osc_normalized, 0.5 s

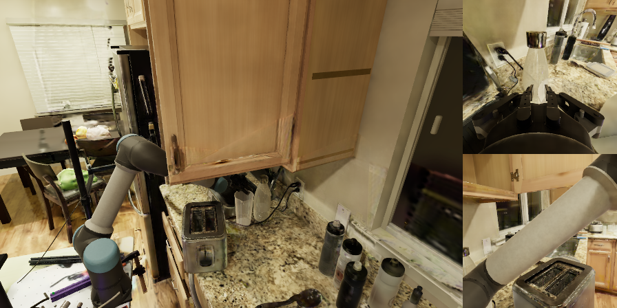R 696 152 179, 48 -74 -47, -82 -57 5, 26. Camera 127 -846 919, 39 82 -42, 90 -43 0

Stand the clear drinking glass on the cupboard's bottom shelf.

[0.001, -0.003, 0.000, 0.000, 0.000, 0.000, 0.39]
